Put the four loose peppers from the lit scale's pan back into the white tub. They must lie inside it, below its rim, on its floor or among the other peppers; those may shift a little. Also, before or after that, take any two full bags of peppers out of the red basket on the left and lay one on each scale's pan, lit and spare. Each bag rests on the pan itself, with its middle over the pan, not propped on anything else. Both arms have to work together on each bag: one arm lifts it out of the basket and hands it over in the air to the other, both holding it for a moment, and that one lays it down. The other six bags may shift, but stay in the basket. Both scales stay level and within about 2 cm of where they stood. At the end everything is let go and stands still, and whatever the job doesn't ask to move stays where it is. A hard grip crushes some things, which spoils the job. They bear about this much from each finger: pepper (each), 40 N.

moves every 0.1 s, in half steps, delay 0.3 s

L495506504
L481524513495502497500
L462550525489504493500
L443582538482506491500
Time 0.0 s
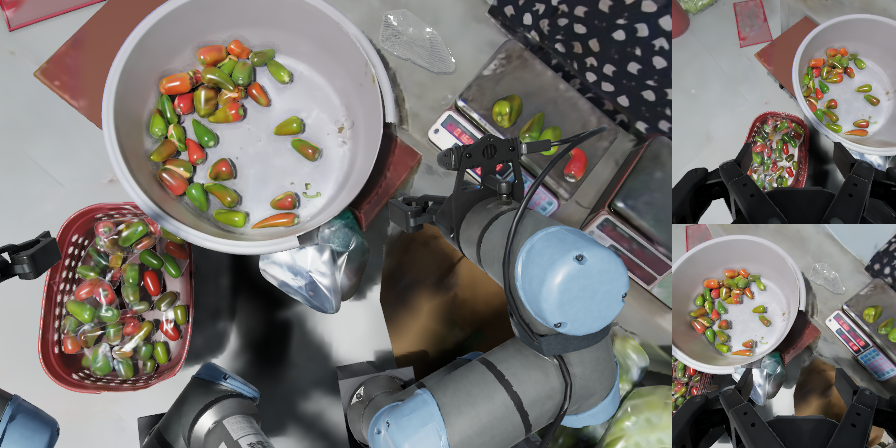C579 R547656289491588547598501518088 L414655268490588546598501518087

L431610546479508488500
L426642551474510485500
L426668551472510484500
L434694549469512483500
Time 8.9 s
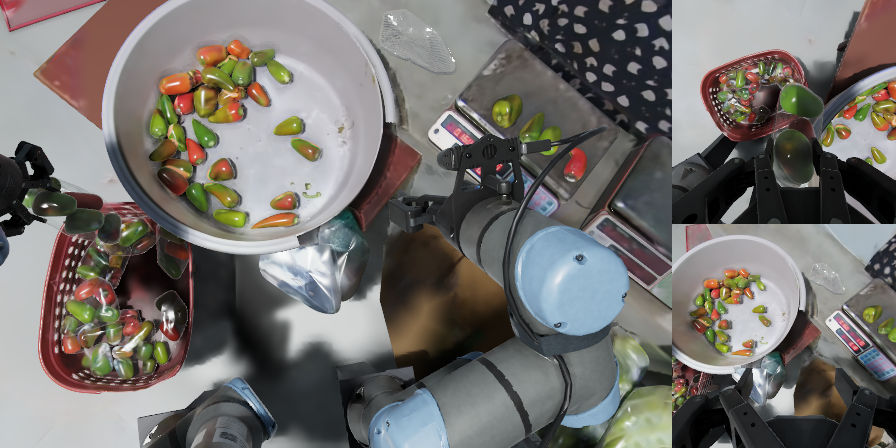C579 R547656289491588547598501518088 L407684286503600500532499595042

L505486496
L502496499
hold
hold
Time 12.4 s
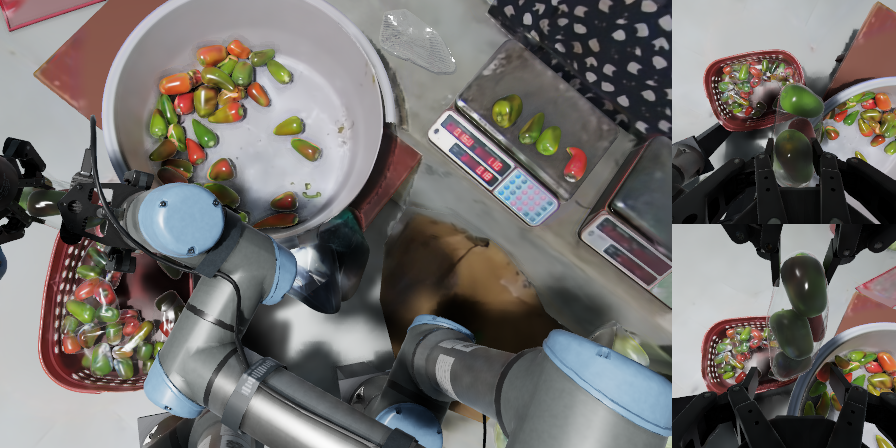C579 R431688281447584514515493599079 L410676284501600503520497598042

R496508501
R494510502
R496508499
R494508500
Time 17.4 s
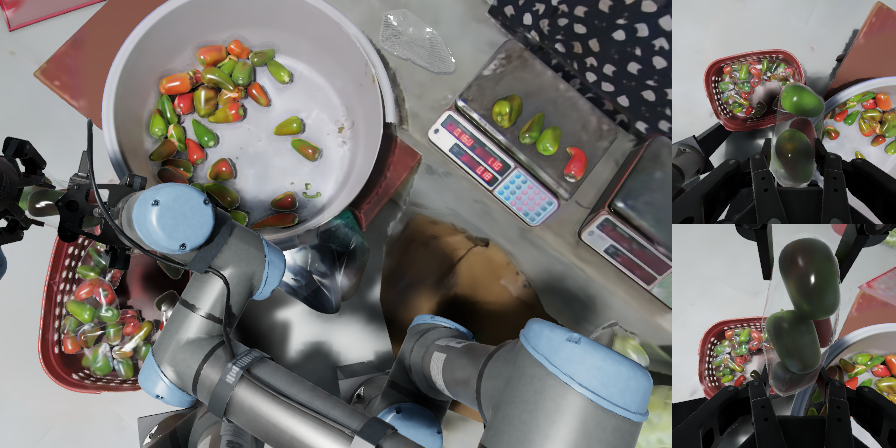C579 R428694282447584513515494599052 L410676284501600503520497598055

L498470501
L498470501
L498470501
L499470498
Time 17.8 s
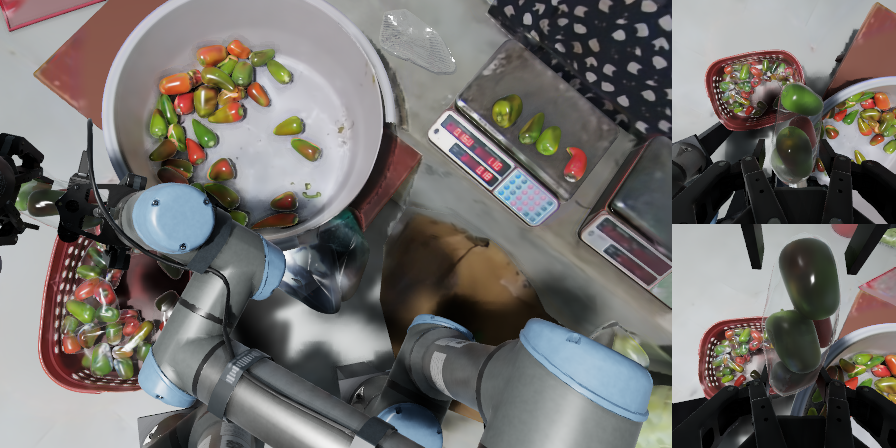C579 R428694282447584513515494599052 L410673284501600503520497598062

L499472498500500500526
L497472499500500500526
L498470501500500500525
L497470499500500500511
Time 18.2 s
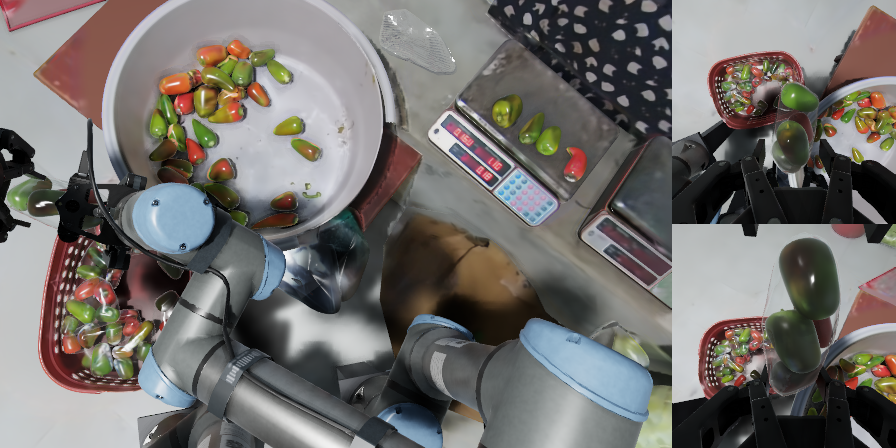C579 R428694282447584513515494599052 L410668284501600503520497598062

L497482499
L498494501
hold
hold
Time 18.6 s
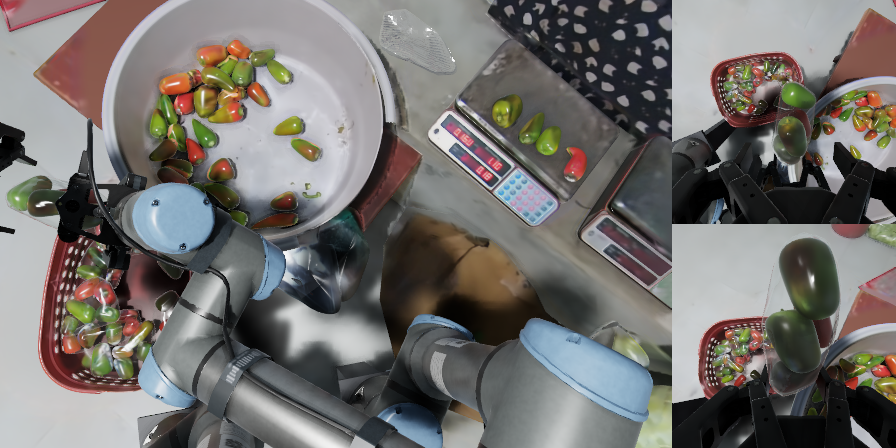C579 R428694282447584513515494599052 L410662284501600503520497598088

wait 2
R502502508
R514504529502506499490
R533506561501514497490
R554508594503522497490
R576514622503528495490
R601518648504534494490
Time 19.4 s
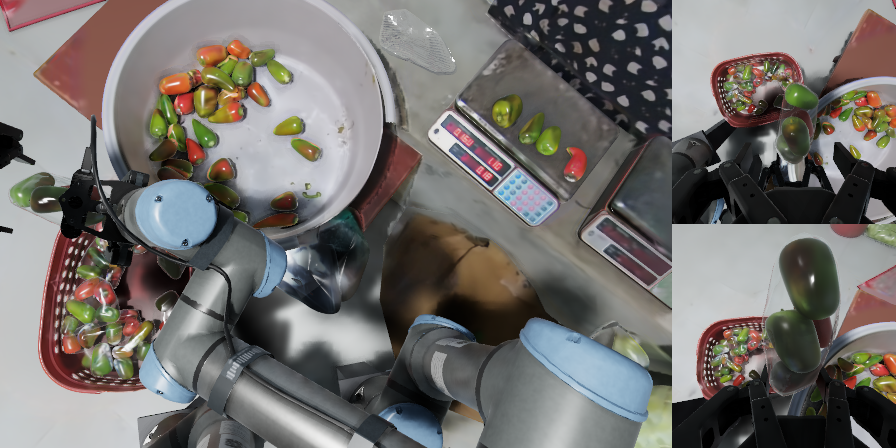C579 R429694285447584514517494598052 L410662284501600503520497598088

R629520668504540492490
R658522680504544492490
R691526686503548491490
R724530683503552491490
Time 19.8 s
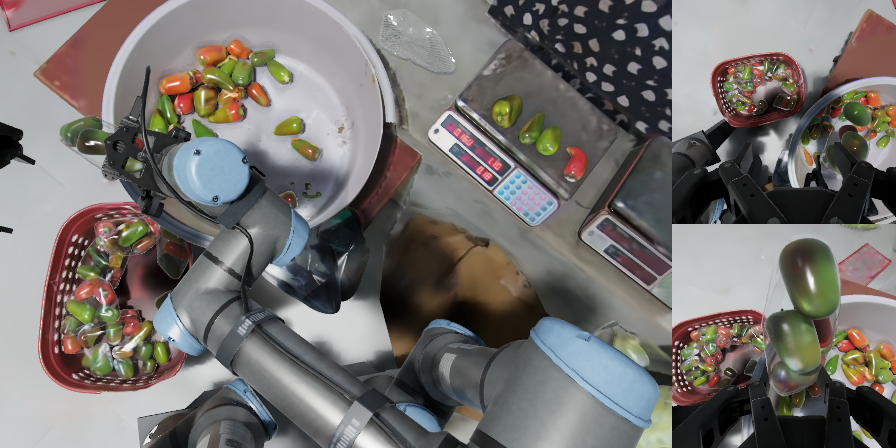C579 R444696308454585525534491593052 L410662284501600503520497598088

R759532674503556489490
R673522605502536493490
R694522596499538492490
R742528595499544490490
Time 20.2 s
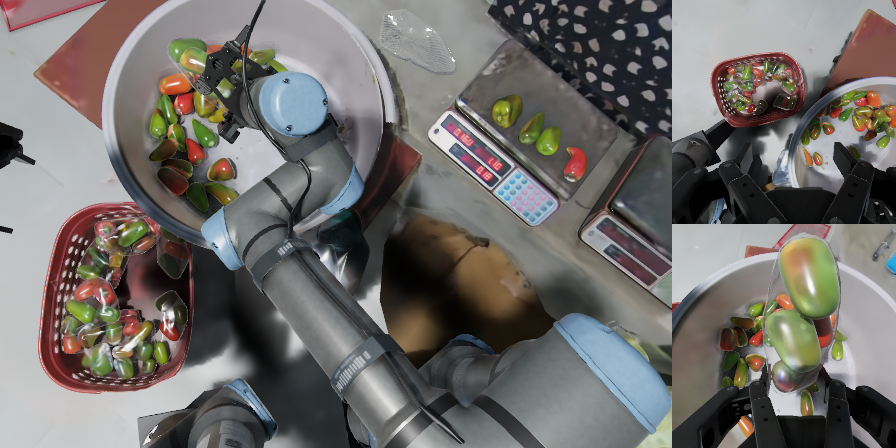C579 R480701342469586539561486578052 L410662284501600503520497598088

R716524581499540492490
R725526557499540492490
R772530546499548490490
R742528539499542490490
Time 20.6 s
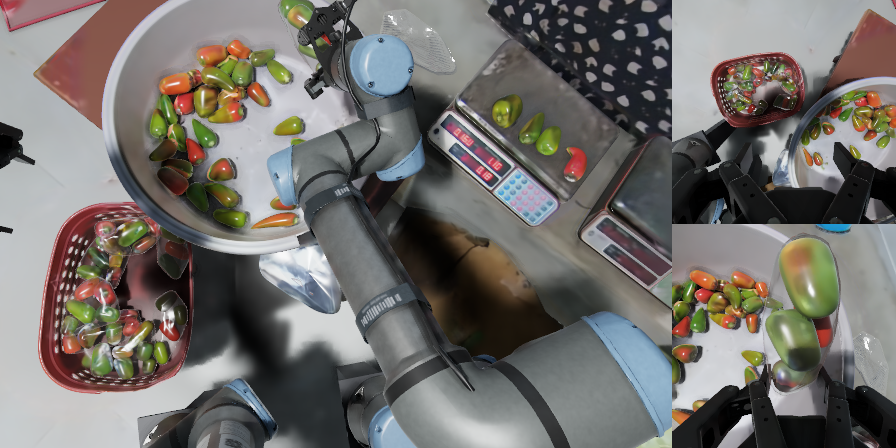C579 R521706361486588546579482559051 L410662284501600503520497598088

R741528509498540492490
R782532488495546491490
R750528485496540493490
R738530462496538493490
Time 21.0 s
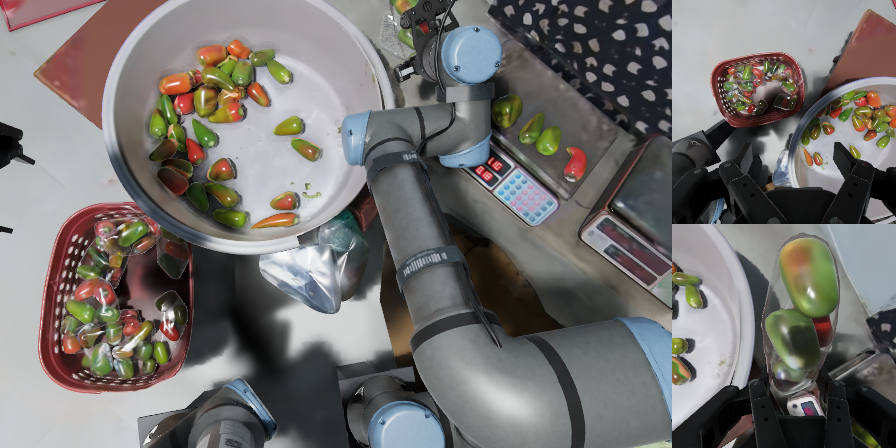C579 R563711369502588547590478537051 L410662284501600503520497598088

R770534431495544491490
R738528437496540493490
R719528418494538494490
R739532388494542494490
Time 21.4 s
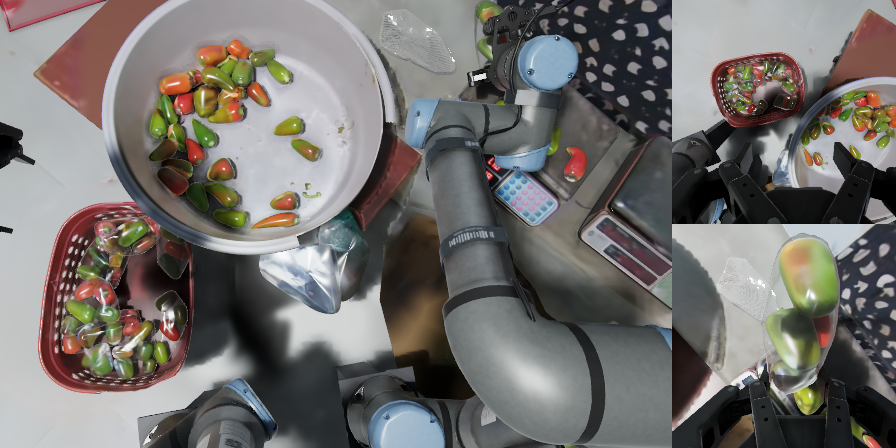C579 R610716364518589542596474513051 L410662284501600503520497598088

R710530397494536494490
R683526390494532496490
R694528365494536496490
R670526377494532496490
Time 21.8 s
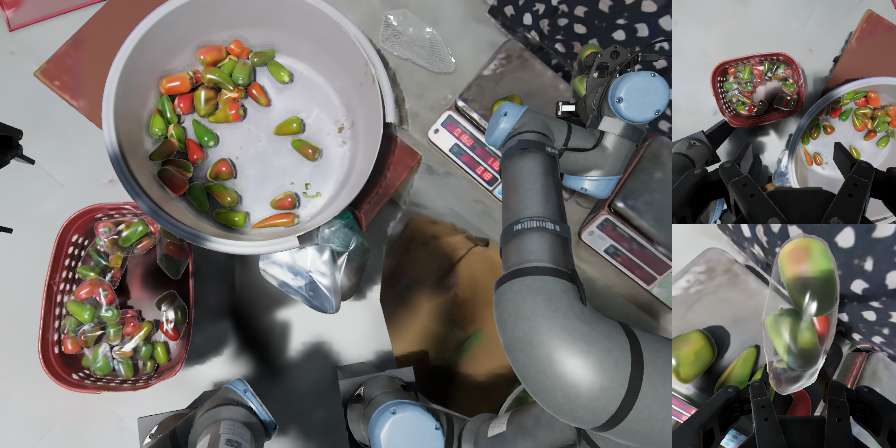C579 R656722347533589532594470488051 L410662284501600503520497598088

R641524378495528497490
R641524365495528497490
R677530320492538496490
R637528341492532496490
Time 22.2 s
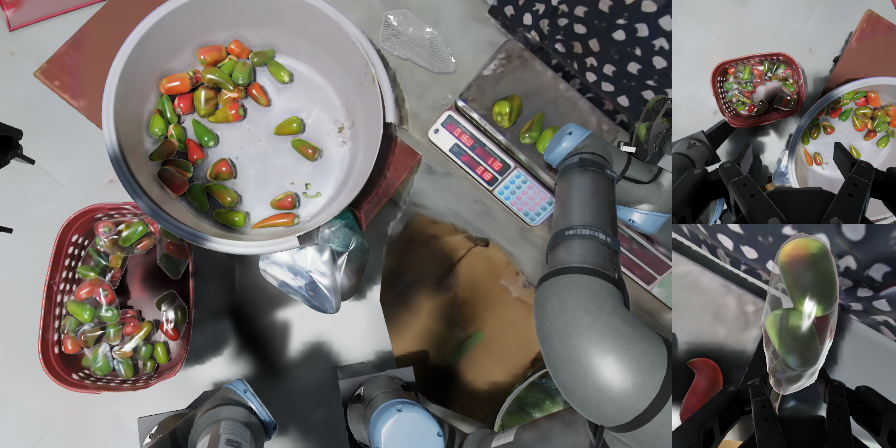C579 R686726326540589522590467471051 L410662284501600503520497598088

R606522366495526497490
R573518400496518499490
R543508440497510499490
R518504473
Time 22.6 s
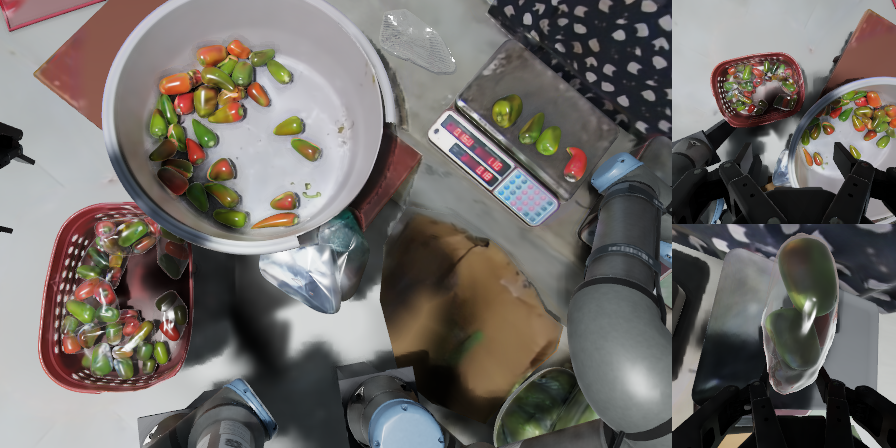C579 R713731298545589510581463454051 L410662284501600503520497598088

R506502492
hold
hold
hold
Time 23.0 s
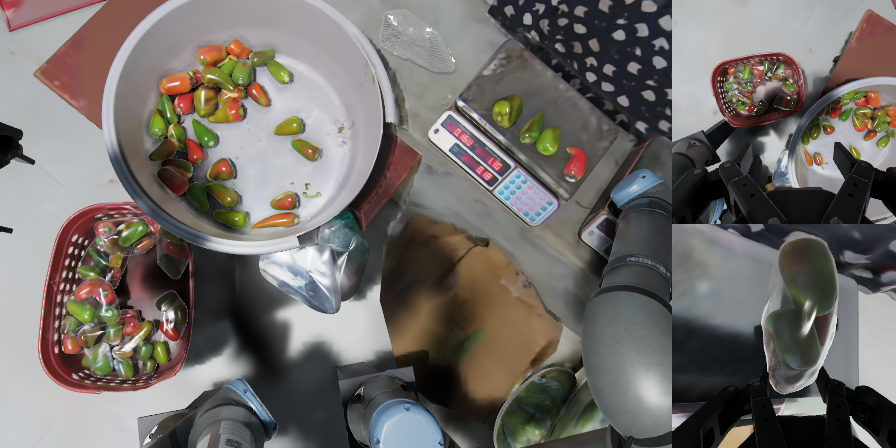C579 R720732288546588506578462450051 L410662284501600503520497598088

hold
R501508497
R499514498
R500518500
R499520498
R500520500
R499520498
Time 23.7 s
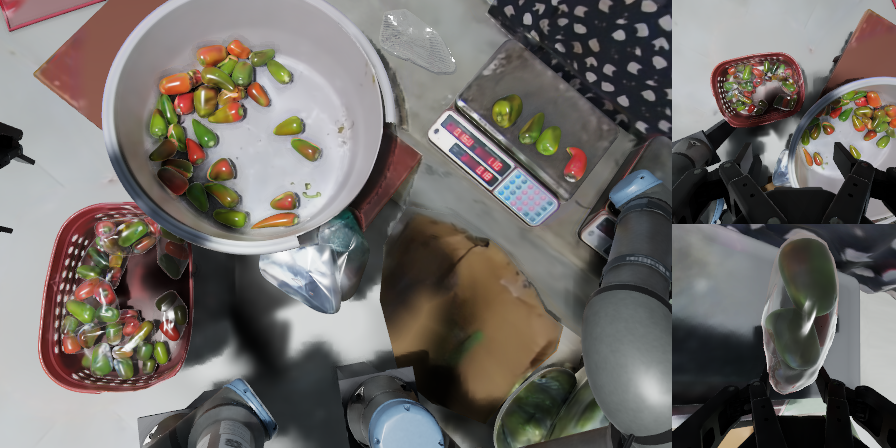C579 R721734288546588505578462450051 L410662284501600503520497598088

R500516500
R499514498
R499508498500500500520
R497504499500500500520
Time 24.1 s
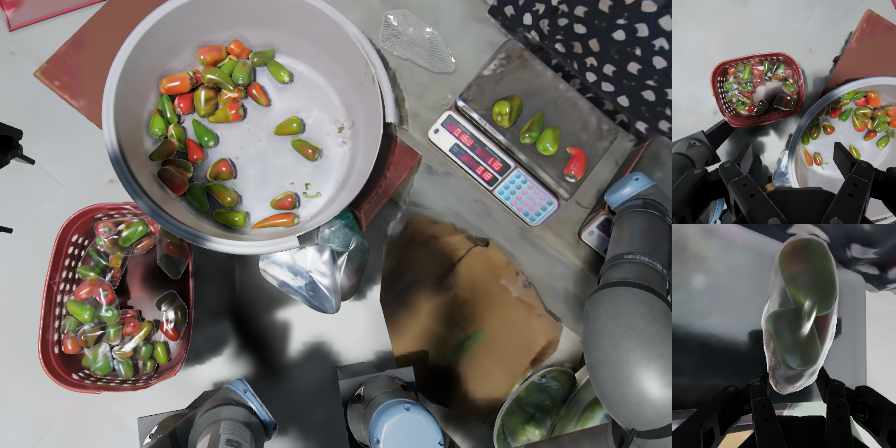C579 R721737288546588505578462450051 L410662284501600503520497598088

R498500501500500500520
R498500501500500500516
R494490500
R489480499
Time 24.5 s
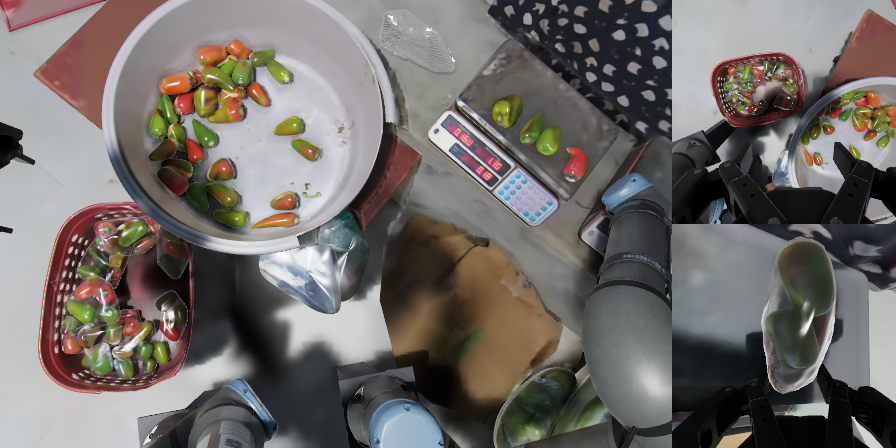C579 R721738287546588505578462450062 L410662284501600503520497598088

R485472499
R485472499
R485472499
R485472499
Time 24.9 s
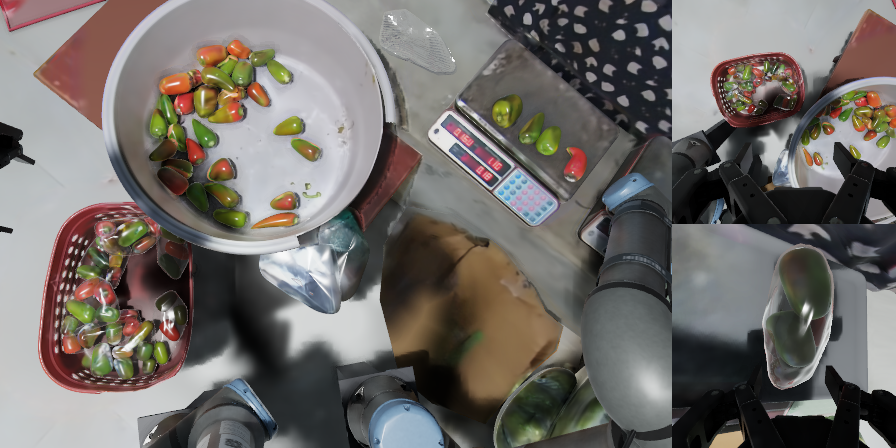C579 R720736287546588505578462450071 L410662284501600503520497598088

R485472499500500500517
R485474499500500500517
R485474499500500500517
R483474499500500500505
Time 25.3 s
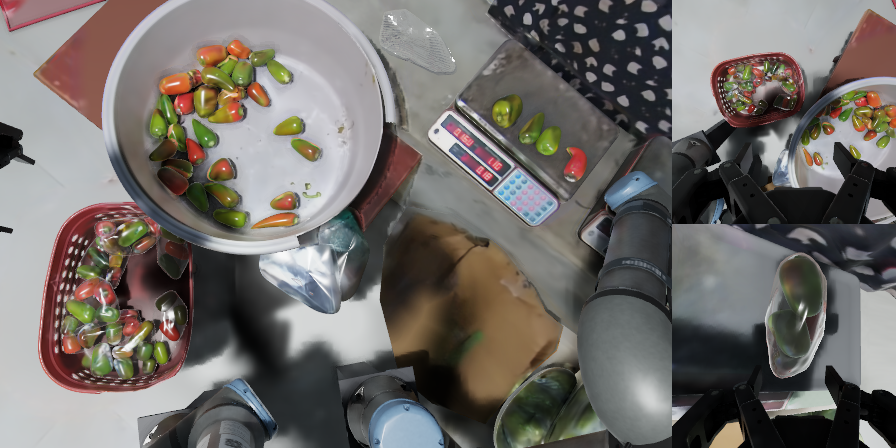C579 R717731287546588505578462450071 L410662284501600503520497598088

R490482501
R494492502
hold
hold
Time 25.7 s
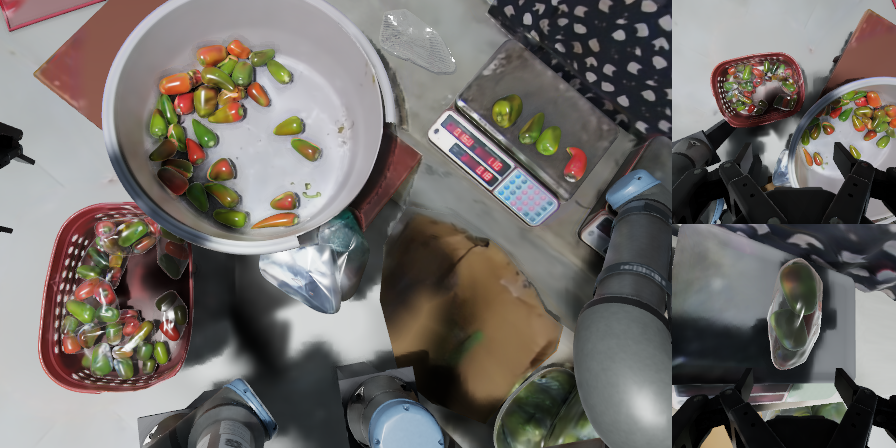C579 R715727287547588505578462450088 L410662284501600503520497598088

hold
R486502515499498504500
R453510555499494515500
R405518607499488528500
R356526644498484539500
R319526654494484546500
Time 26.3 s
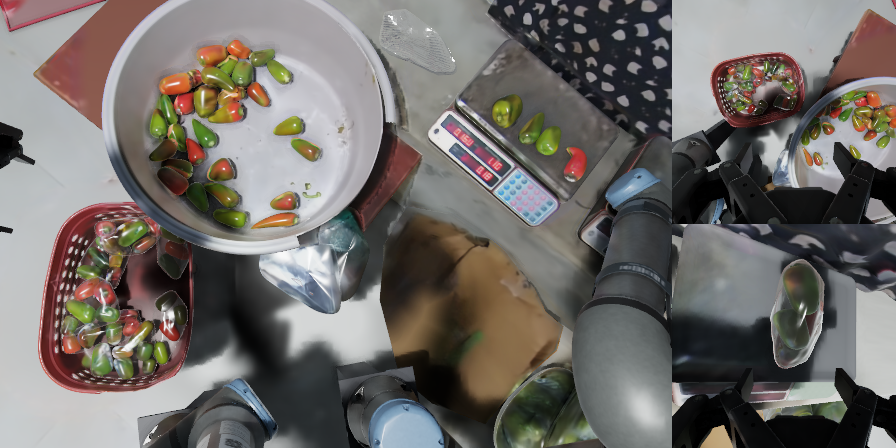C579 R713727288545589505579463450088 L410662284501600503520497598088

R303518643490486547500
R308508620487488544500
R337500587488490535500
R391498553493494523500
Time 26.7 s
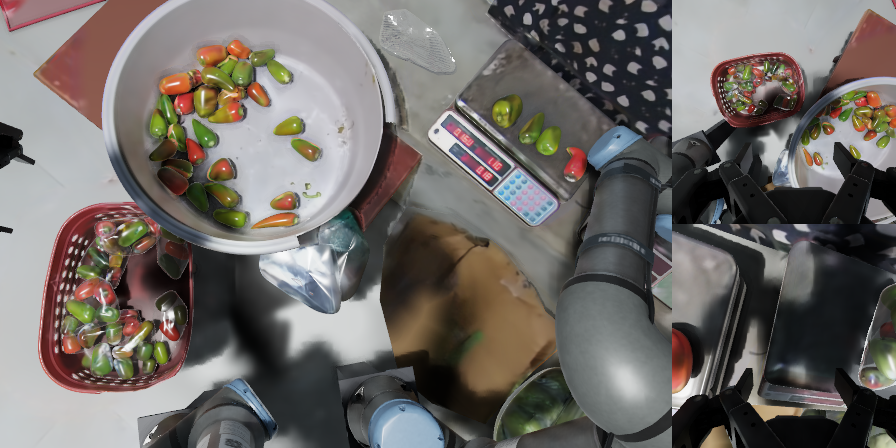C579 R686731313521598506590483459088 L410662284501600503520497598088

R451498523497498509500
R487500506
hold
hold
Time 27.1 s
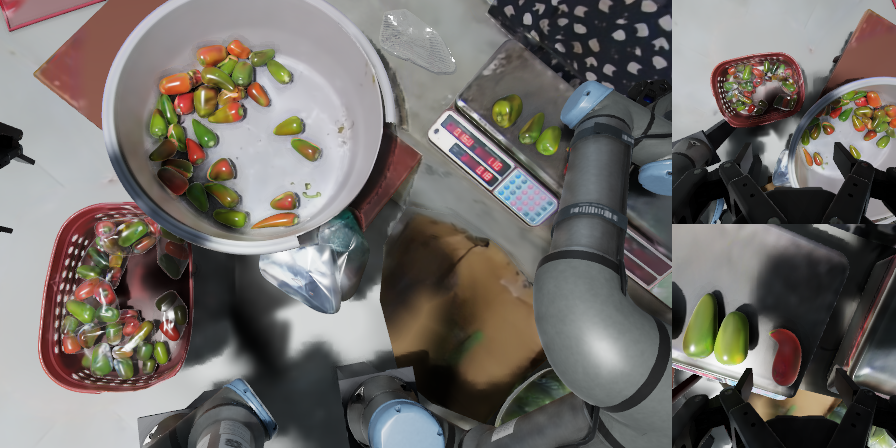C579 R659731328501600500593500464088 L410662284501600503520497598088

hold
R499508498500500500481
R499514496500502500481
R496518495500502500481
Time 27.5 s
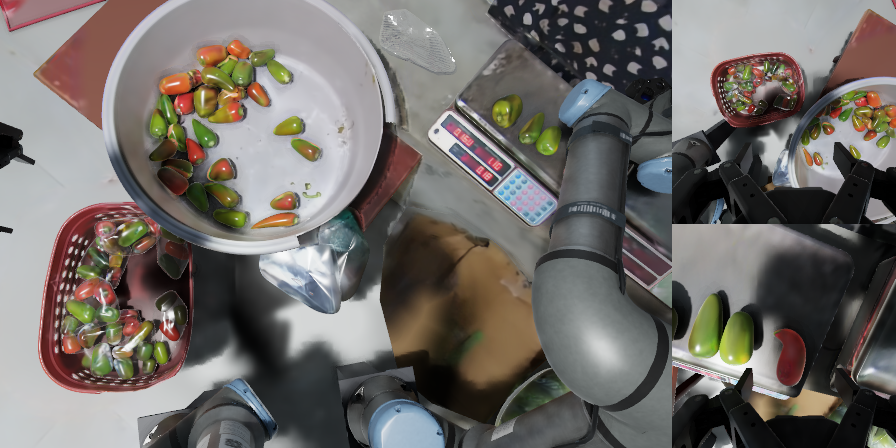C579 R659731328500600500593500464088 L410662284501600503520497598088

R496518495
R497522497
R499528498
R500534500
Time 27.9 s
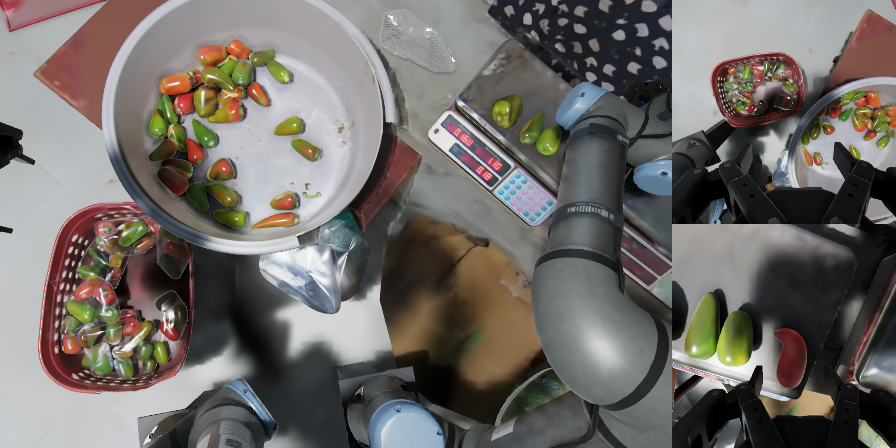C579 R658733328500600500593500464069 L410662284501600503520497598088

R500534500
R500534500
R500532500
R500528500
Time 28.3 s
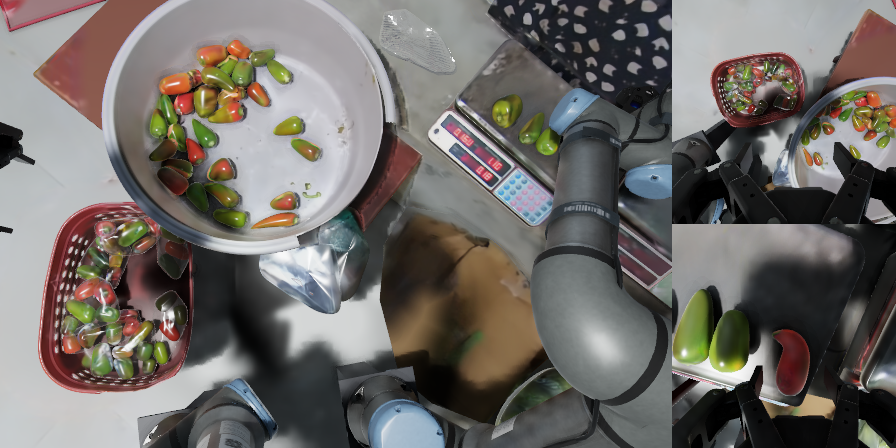C579 R658738327500600500593500464069 L410662284501600503520497598088

R500522500
R499512498500500500460
R499504498500500500460
R499500498500500500460
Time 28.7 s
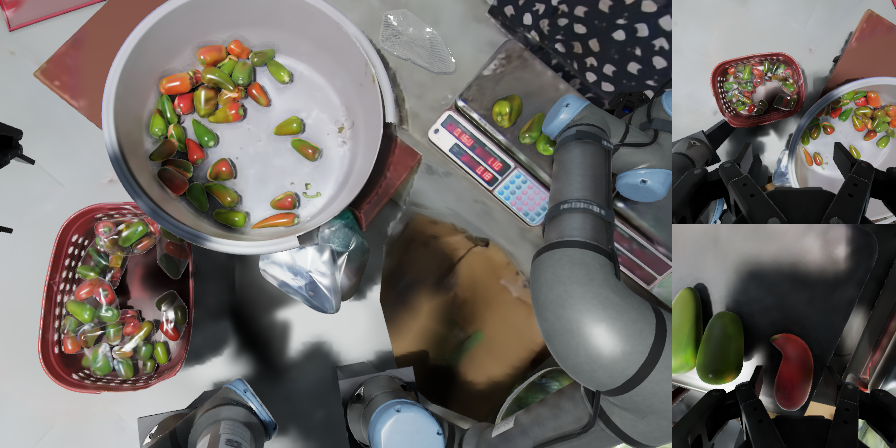C579 R658743327500600500593500464069 L410662284501600503520497598088

R500500500500500500460
R500500500500500500460
R500500500500500500460
R500500500500500500460
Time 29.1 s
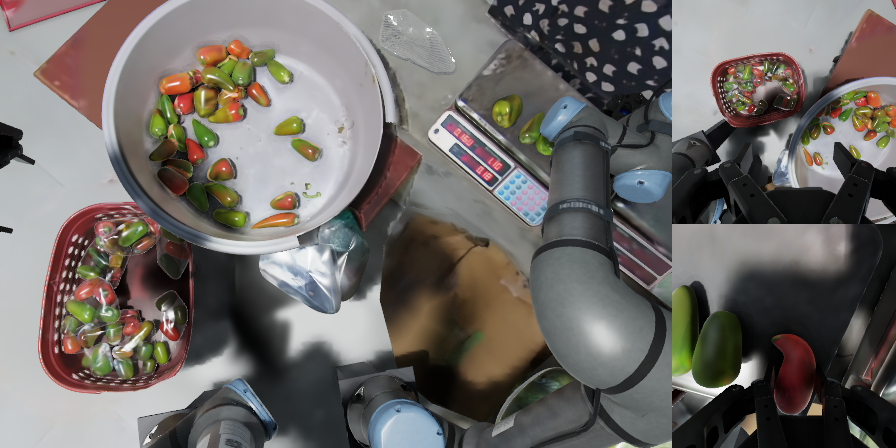C579 R658744327500600500593500464045 L410662284501600503520497598088

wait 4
R500488500
R500476500
R500476500
R501474502
R501472502
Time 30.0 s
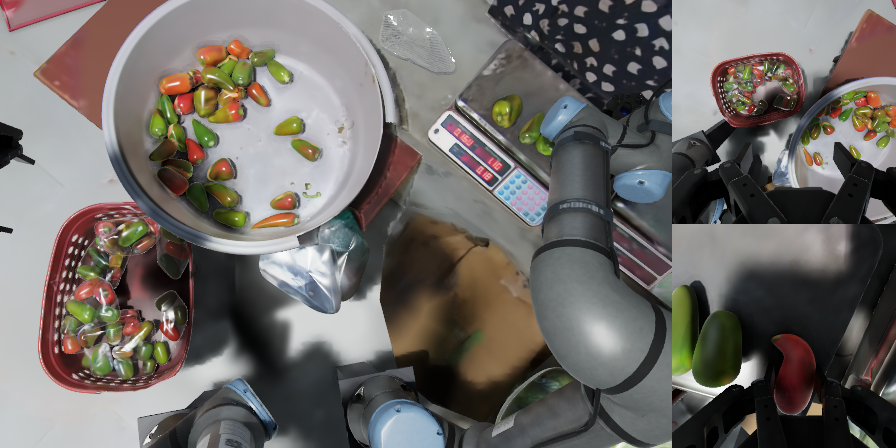C579 R658743327500600500593500464045 L410662284501600503520497598088

R501476502
R500476500
R500472500
R501476502
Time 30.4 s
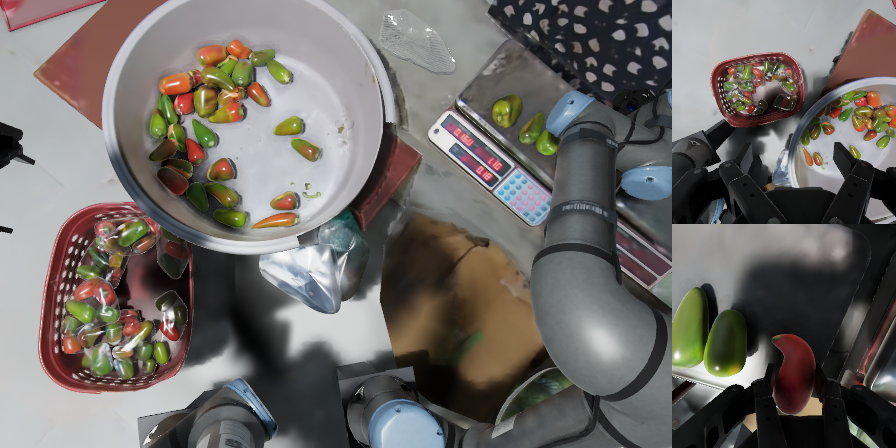C579 R658739327500600500593500464044 L410662284501600503520497598088

R501476502
R501472502
R500476500
R501488502
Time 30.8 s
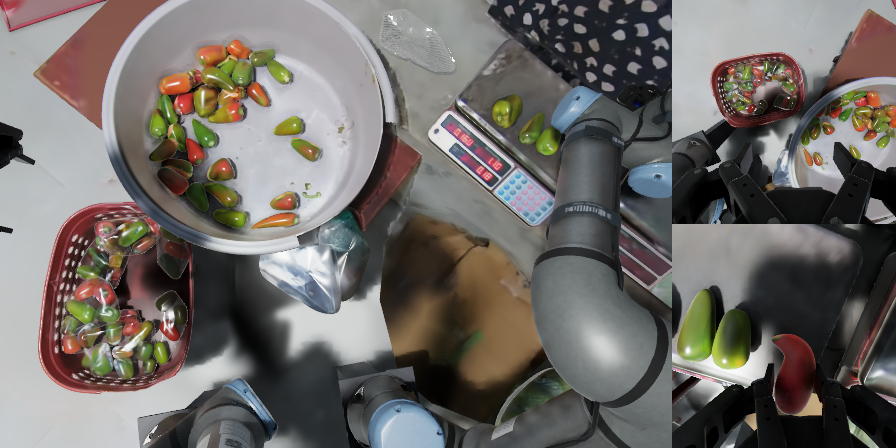C579 R658735327500600500593500464044 L410662284501600503520497598088

hold
hold
hold
R486494509
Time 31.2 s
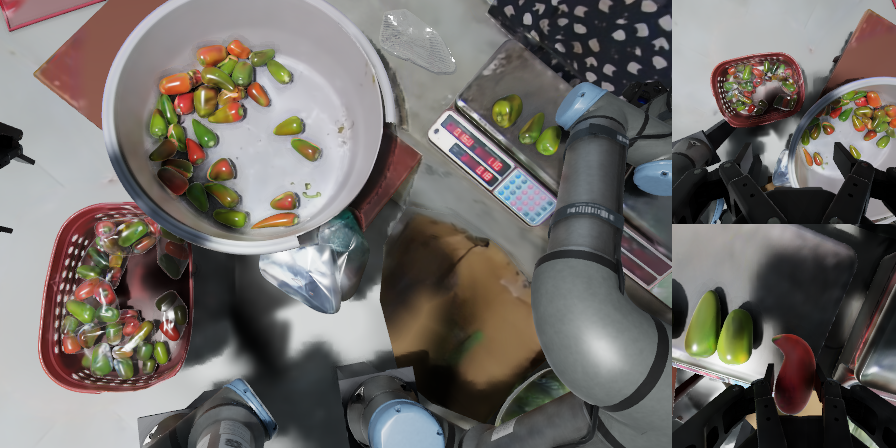C579 R658732327500600500593500464044 L410662284501600503520497598088

R447488530500496500490
R386478558500488500490
R324470581500482500490
R272462589500476500490
R229458585500474500490
R195454566500470500490
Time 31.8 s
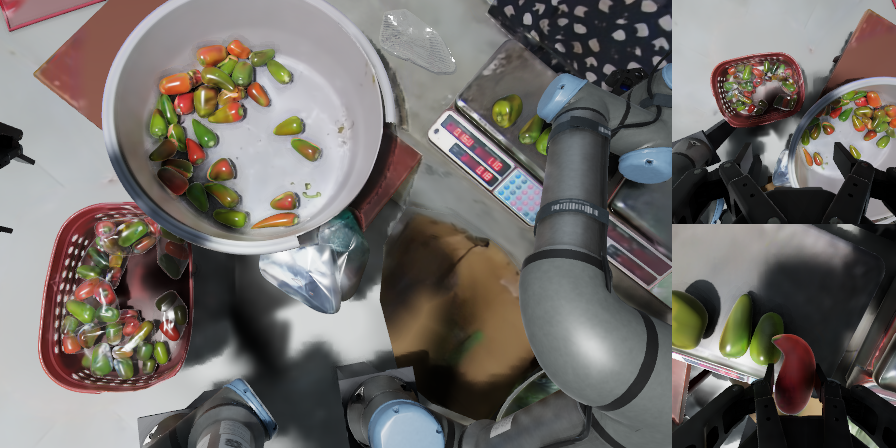C579 R645730334500600500595500468044 L410662284501600503520497598088

R301470534500480500490
R294470513500478500490
R260468494500476500490
R288472494500478500490
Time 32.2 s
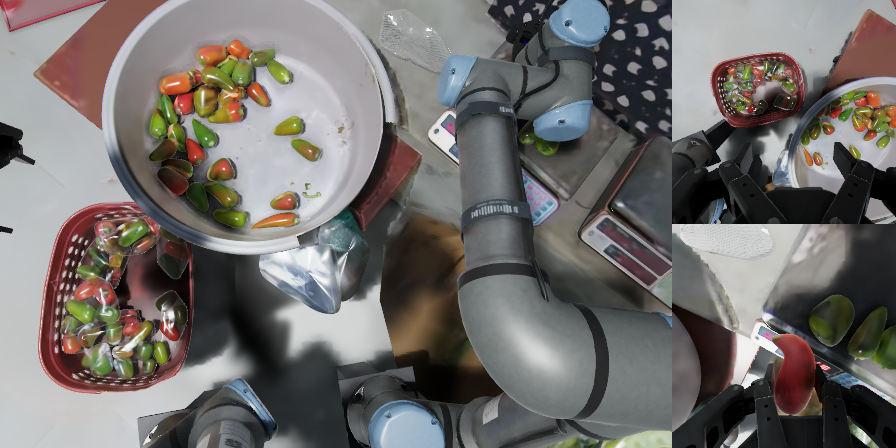C579 R596722349500600500599500484044 L410662284501600503520497598088

R304474474500480500490
R287474454498478501490
R227464425500470500490
R275470416500474500490
